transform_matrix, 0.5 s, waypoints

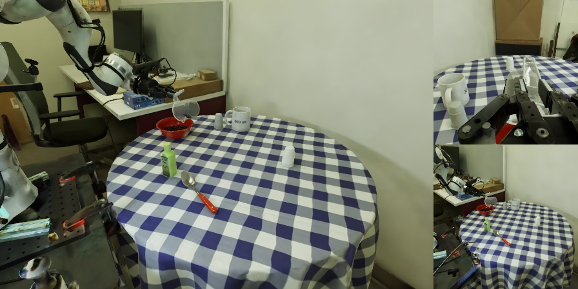R 570 244 185, 41 -91 -10, -91 -41 -1, 23. Camera 183 -642 468, 49 73 -47, 83 -56 0
matrix: 0.030 -0.911 0.411 0.570 -0.093 -0.412 -0.907 0.244 0.995 -0.011 -0.097 0.185; gripper: 0.023

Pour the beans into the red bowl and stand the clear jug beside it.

matrix: -0.031 -0.914 0.405 0.566 0.077 -0.406 -0.911 0.260 0.997 0.003 0.083 0.172; gripper: 0.000
